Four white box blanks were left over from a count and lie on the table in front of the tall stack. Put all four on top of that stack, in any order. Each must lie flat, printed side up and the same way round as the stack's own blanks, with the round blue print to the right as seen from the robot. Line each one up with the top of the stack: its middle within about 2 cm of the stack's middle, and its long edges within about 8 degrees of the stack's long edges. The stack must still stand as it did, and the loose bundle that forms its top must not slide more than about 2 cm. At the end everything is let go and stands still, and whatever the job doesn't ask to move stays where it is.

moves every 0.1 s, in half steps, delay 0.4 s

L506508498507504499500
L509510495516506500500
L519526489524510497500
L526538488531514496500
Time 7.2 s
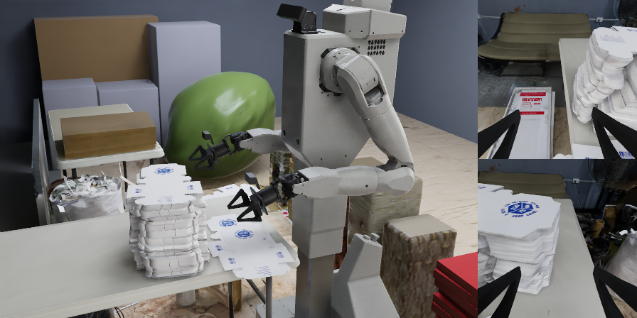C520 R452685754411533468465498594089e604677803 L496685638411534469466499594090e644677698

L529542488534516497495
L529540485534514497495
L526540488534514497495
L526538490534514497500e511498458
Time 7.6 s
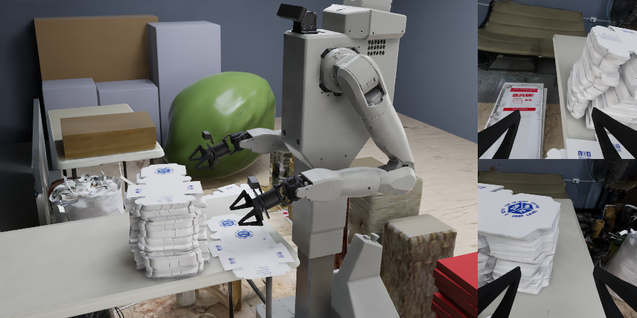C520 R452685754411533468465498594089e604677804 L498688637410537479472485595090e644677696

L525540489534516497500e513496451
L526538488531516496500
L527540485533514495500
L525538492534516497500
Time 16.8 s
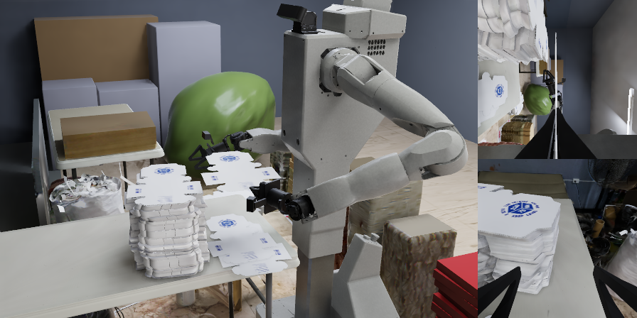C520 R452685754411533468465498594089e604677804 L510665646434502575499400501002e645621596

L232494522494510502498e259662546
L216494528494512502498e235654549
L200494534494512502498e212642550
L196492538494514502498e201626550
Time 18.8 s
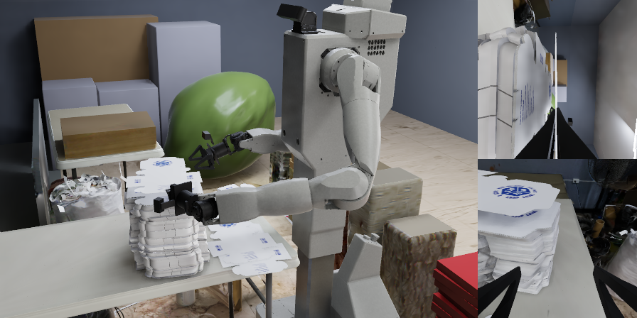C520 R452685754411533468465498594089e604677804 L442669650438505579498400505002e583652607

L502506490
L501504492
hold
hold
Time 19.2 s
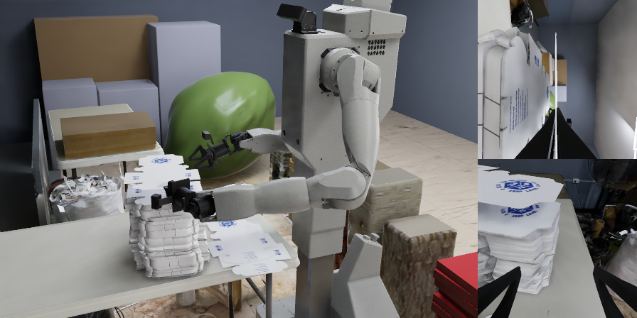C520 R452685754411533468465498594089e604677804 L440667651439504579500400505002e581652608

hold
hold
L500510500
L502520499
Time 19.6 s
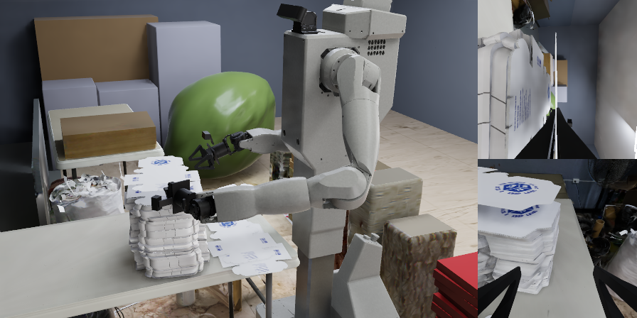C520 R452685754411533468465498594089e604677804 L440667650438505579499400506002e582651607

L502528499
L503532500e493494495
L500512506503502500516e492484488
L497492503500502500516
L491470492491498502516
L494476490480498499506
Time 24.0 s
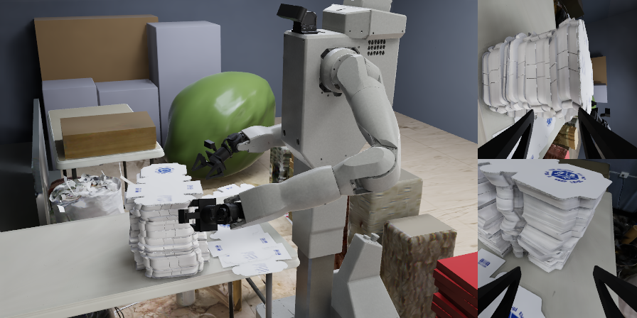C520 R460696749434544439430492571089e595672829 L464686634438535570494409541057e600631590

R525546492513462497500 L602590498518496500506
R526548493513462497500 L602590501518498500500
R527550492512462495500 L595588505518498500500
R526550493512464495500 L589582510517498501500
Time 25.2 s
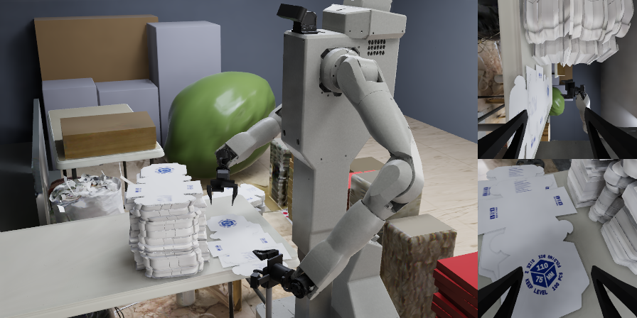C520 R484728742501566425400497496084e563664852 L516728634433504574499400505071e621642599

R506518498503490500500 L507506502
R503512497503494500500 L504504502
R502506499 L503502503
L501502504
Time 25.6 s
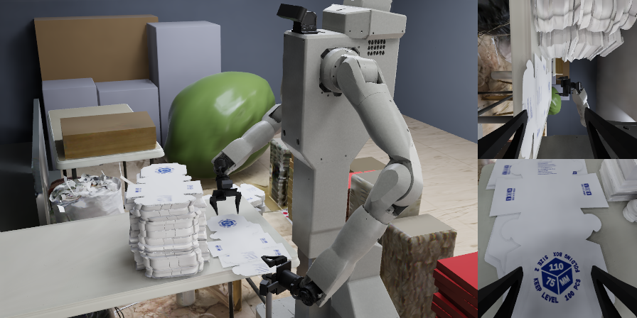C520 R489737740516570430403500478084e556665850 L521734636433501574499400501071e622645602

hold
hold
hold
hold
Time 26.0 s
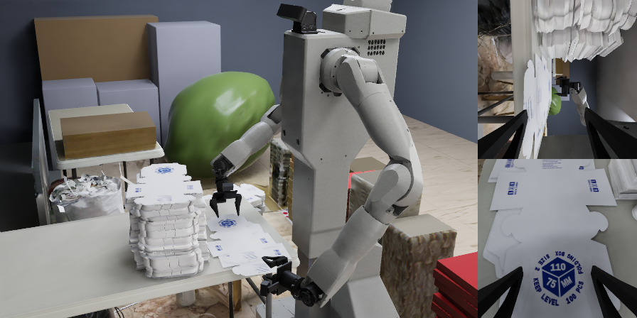C520 R490739740518571432403500474084e554665849 L522734636433501574499400501071e622645602

hold
L498514504
L498526510
L493546519501500502488
L489560530503500500488
L487556543502500499481
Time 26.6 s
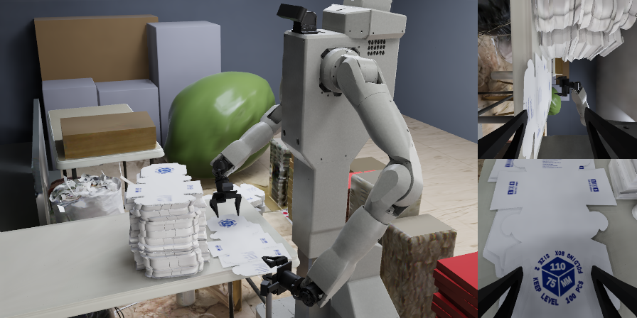C520 R490739740519571432403500474084e554665849 L522734637433501574499400501071e621646603

L481538551501500502489
L480514550501500502485
L481504546500500500491
R502512493 L486498539500500500493
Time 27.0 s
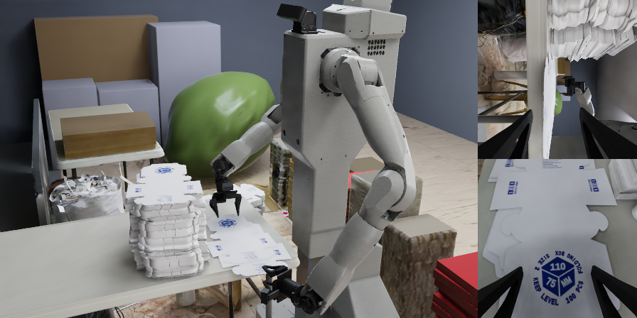C520 R490739740519571432403500474084e554665849 L522744640432502574499400501056e618652608

R502524487500500497500 L489496533e508512515
R504532483 L494500527e508512515
R503534482 L499502530
R499528490 L501502526
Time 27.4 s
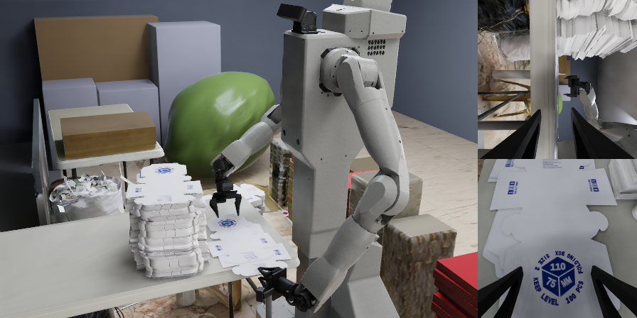C520 R490739740519571432403500474084e554666848 L519748650433501574499400501037e616657612

R498520494 L498498515
R498510491 L500498506
R501508489 L498500501
R510508481
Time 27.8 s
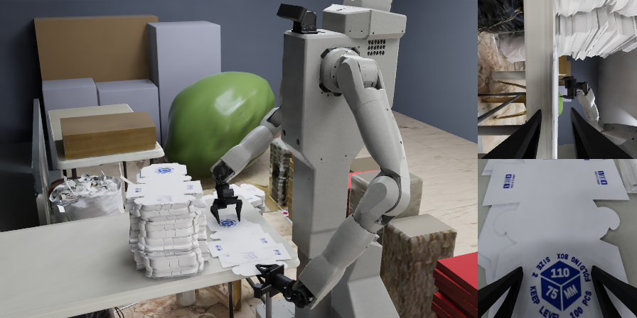C520 R491745738520571432404502473084e554668845 L517748653432501574500400501036e617659614

R517508477
R520506480
R524508487502502499500
R526508490
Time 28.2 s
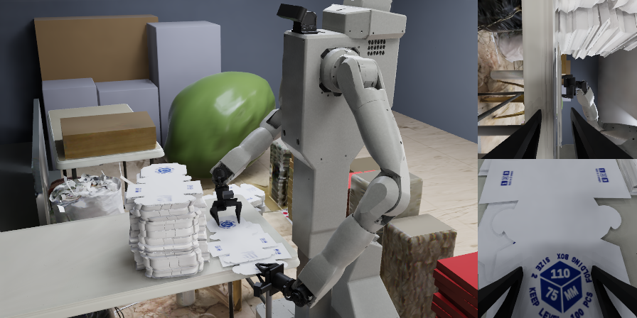C520 R491746736520570431404501473084e553669843 L517747655433501574499400501036e617659614

R528508489502504499500
R531508486
R532508488
R526508493503502500500
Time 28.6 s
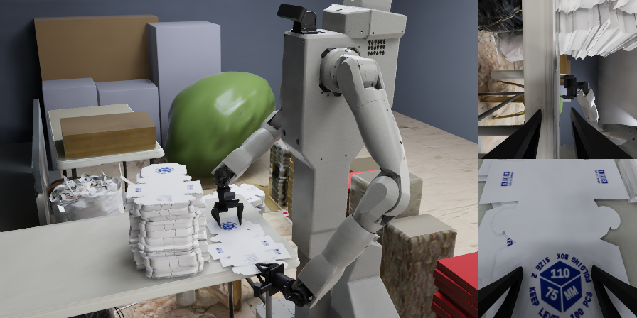C520 R493746732519570431403501474084e554670842 L517748655433501574499400501036e617659614

R520508496
R520510496
R523510493503502497500
R523510493
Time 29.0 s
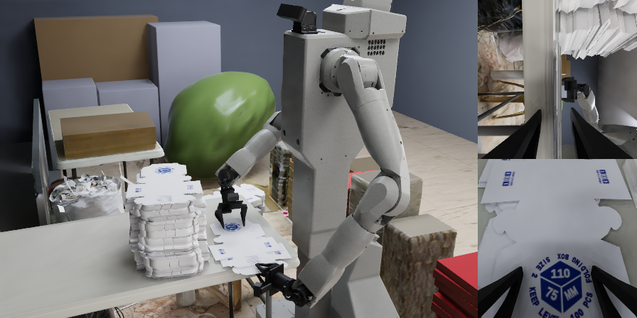C520 R496746729518570431403501475084e557671841 L517748655433501574499400501036e617659614

R524508495
R519508497
R513508502
R508510503
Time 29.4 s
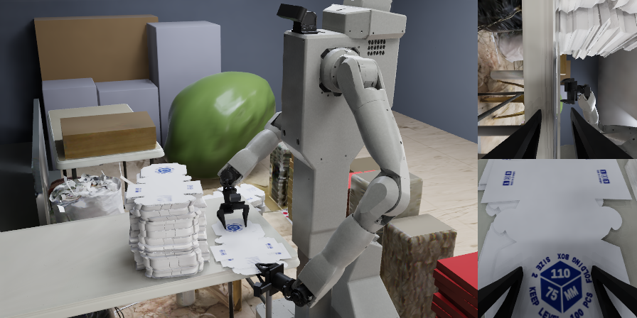C520 R498746728517570431403501477084e558671841 L517747655433501574499400501036e617659614

R508510503
R508508503
R508508503
R508508503
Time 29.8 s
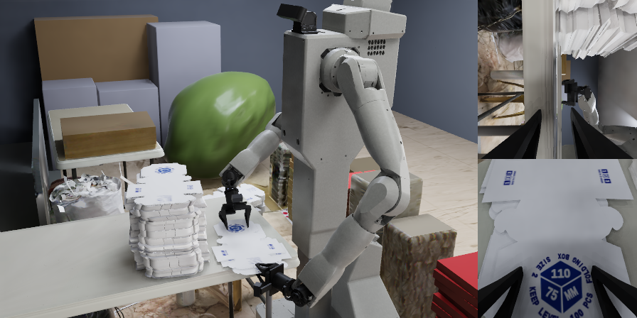C520 R500746727517570431403501477084e559671841 L517747655433501574499400501036e617659614

R507506502
R505506503
R505506503
R505506503
R505506503
R505506503
R505506503
R505506503
R505506503
R505506503
R505506503
R510506496500502500500
R515506490
R528506478
R536508468501502502500
R539508466
R537508470502504499500
R522508486
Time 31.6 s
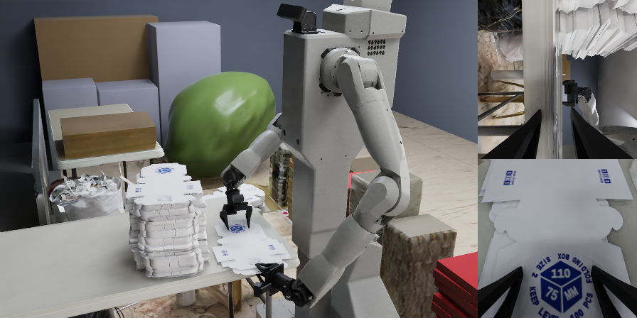C520 R501746726516570430402501478084e561672840 L517747655433501574499400501036e617659614

R510508499
R502496506
R501482507
R494464527 L498500510
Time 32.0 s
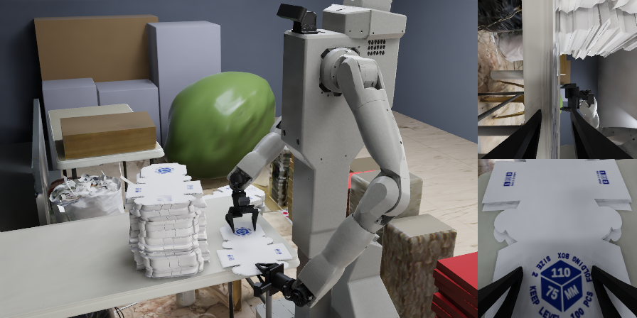C520 R507746719515570430402500480084e564673837 L517747655433501574499400501036e617659614

R486446544 L497500518
R479456534 L496498514
R476472545 L498500515
R482478553 L499502514
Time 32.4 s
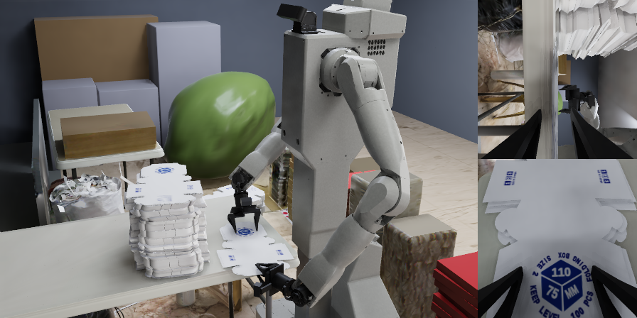C520 R509745720515571431402501480084e565673838 L517748655433501574499400501036e617659614

R482476564 L499502517
R475480575 L499500511
R477476571 L500500506
R481476567
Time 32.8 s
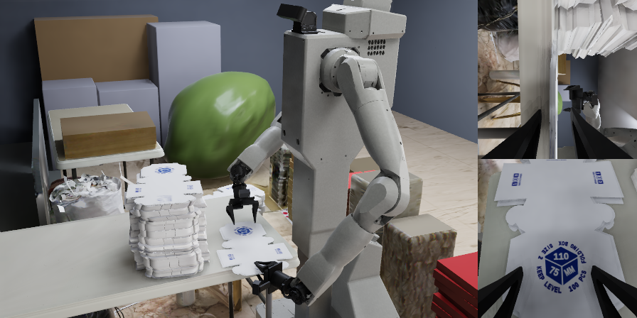C520 R507739728515571431402501481084e565668845 L516747658433501574499400501036e617659615

R481476567 L502502493
R480476568 L504502489
R479476567 L504502486
R479476567 L506500479500500500490
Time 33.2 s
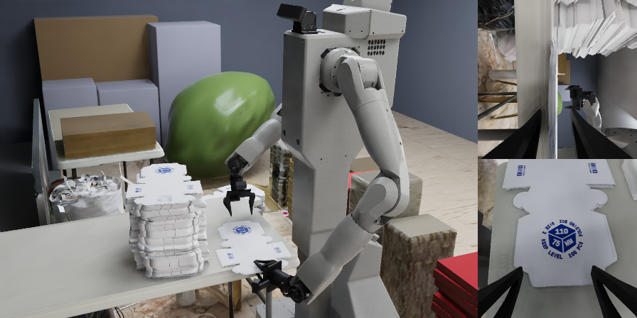C520 R503737742514572432402501481084e565661854 L516747660433501574499400501036e617660615

R480476565 L508502469500500500490
R482478564 L508502469500500500495
R484480554 L508504467
R487482546 L508502467
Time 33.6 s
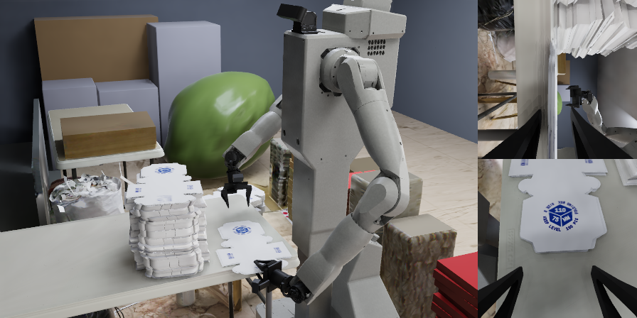C520 R500734756514572432402501481084e565653863 L516747659433500574500400500034e617660615

R490486525 L503500476498500501474
R492490507 L501500486498500501474
R493490495 L500500494500502500488
R493488492 L499500496500502500495
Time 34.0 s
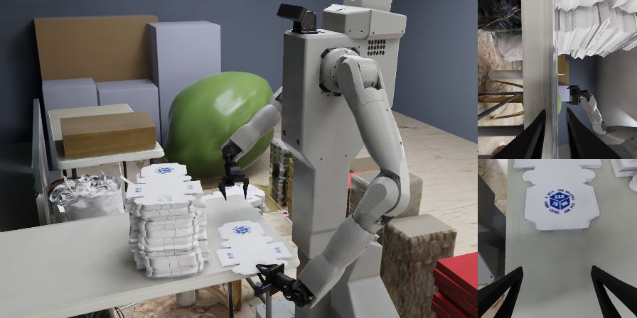C520 R497731768515571432402501480084e564646869 L517748655432500574500400500026e617659615

R493488492 L499498496500500500495
R491486492 L499498496500500500495
R493490495
R495494497
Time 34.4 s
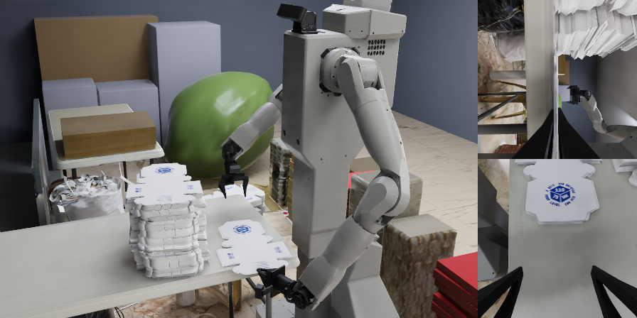C520 R497731771515572432402502480084e564644870 L518748653433500574500400500005e617659614

R496496498
R496496498
L499486498
L499474498
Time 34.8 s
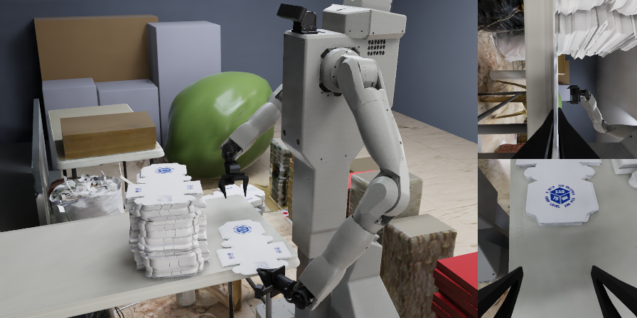C520 R497731771515571432402502480084e564644870 L518748653433500574500400500005e617659614

L503456497
L503448497
L506452498e534472481
L506466498e529480488
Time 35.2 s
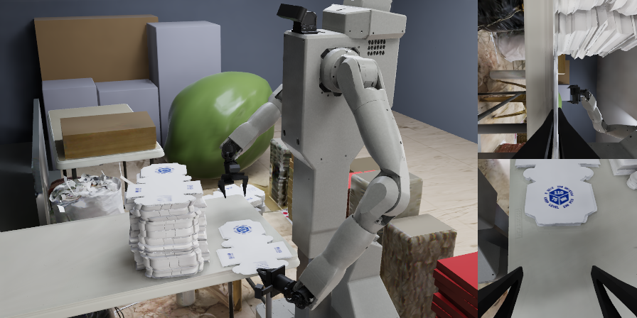C520 R497730770515571431402502480084e564644870 L518747653433500574500400500005e618658613

L511476504
L511482509
L507482505
L504482502
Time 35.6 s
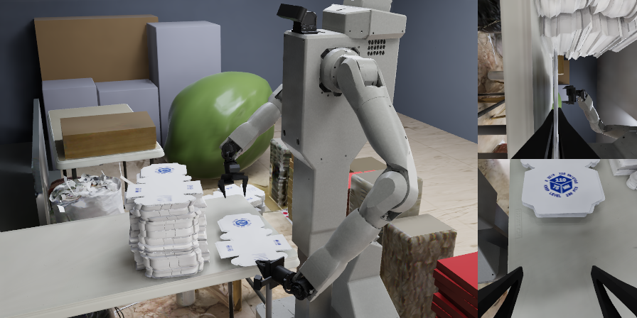C520 R497730770515571431402502480084e564644870 L517739652433501574500400501005e621653609

L503484500
L504484502
L501484502
L501488502
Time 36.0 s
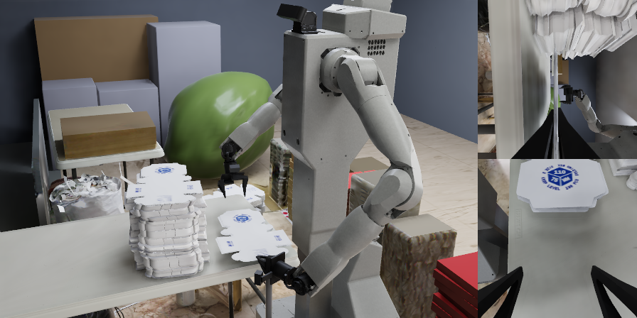C520 R497730770515571431402502480084e564644870 L517734652433500574500400500005e624651607

L501494502
hold
hold
hold
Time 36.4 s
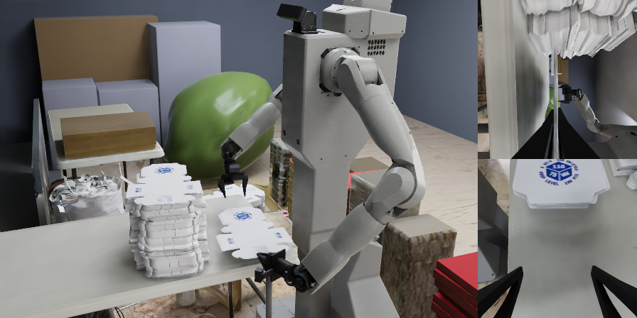C520 R497730770515571431402502480084e564644870 L518731652433500574500400500005e625649606

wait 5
L500490500
L500478500
L502450499
L502430496
L503404495
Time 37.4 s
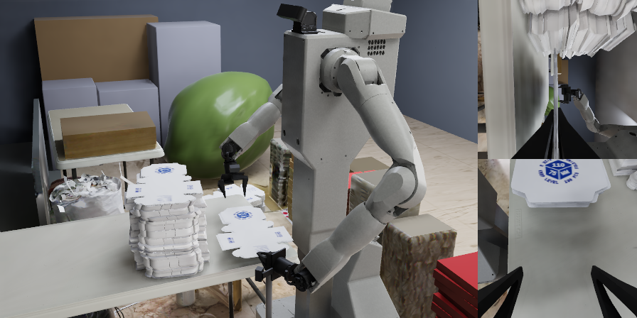C520 R497730770515571431402502480084e564644870 L518731653433500574500400500005e625648606

L505392493
L506384495
L506384498
L506386498e526414466
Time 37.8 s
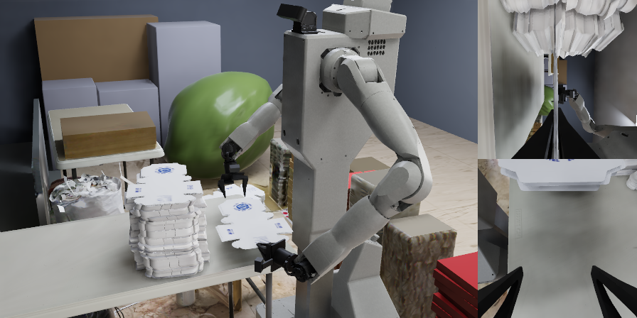C520 R497730770515571431402502480084e564644870 L518720653433500574499400499005e628641601

L504384499e523412469
L498390501
L493396504
L460404497496502498495
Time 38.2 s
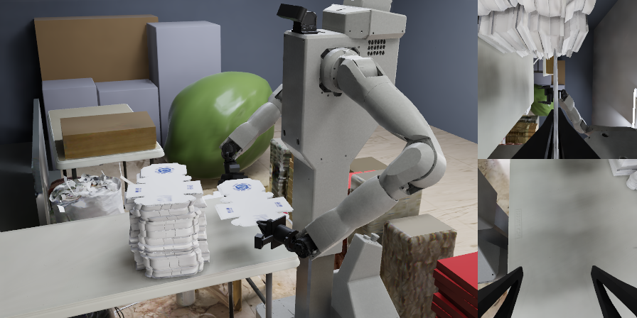C520 R497730770515571431402502480084e564644870 L517697652433500574500400500005e632625593

L435406493
L408426493498504504495
L397446497
L384476501500502503495
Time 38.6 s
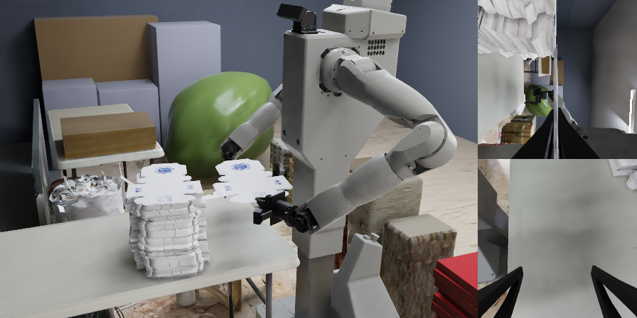C520 R497730770515571431402502480084e564644870 L515676652433502574498400500005e634611588

L378490498e442630540
L374500496500502503495e427632548
L368506496501504502495e410628552
L356512496e386620552
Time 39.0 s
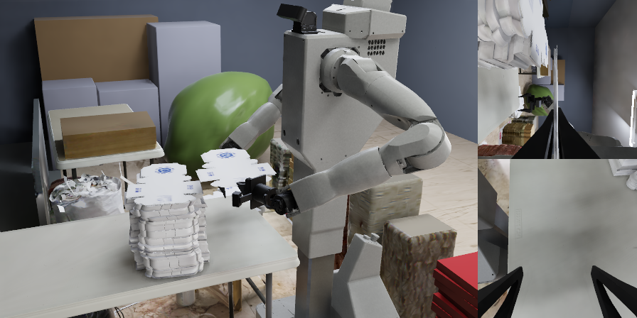C520 R497730770515571431402502480084e564644870 L498663651434503575498400503005e629614587

L343504497e367608555
L340500497500504503495e358592553
L341498498e353574551
L356498499e362554546
